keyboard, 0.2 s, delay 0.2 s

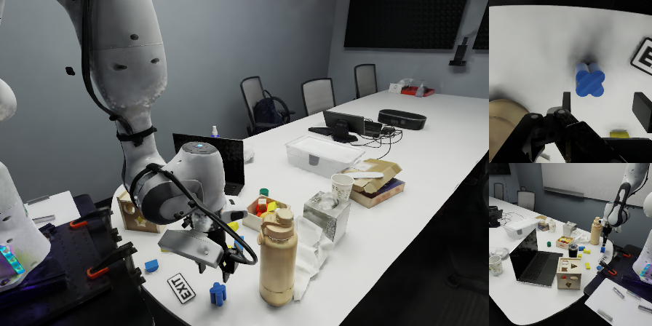R -85 537 473, 1 100 0, -91 1 42, 65. Camera 629, -1 44 90, 100 2 0

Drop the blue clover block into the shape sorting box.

> x1
